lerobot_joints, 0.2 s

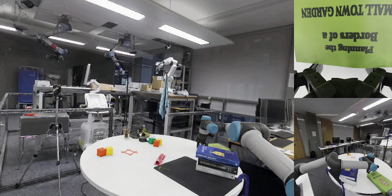R joints -216 -15 25 -107 -89 80, 830 -439 24, 12 -6 -99, -89 43 -14, 85. Camera 74 917 530, 74 -67 -6, -66 -75 7
{"j1.pos": -216.3, "j2.pos": -15.0, "j3.pos": 24.6, "j4.pos": -107.1, "j5.pos": -89.0, "j6.pos": 79.6, "grip.pos": 100}

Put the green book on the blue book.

{"j1.pos": -216.6, "j2.pos": -14.9, "j3.pos": 24.2, "j4.pos": -106.8, "j5.pos": -89.0, "j6.pos": 79.6, "grip.pos": 100}
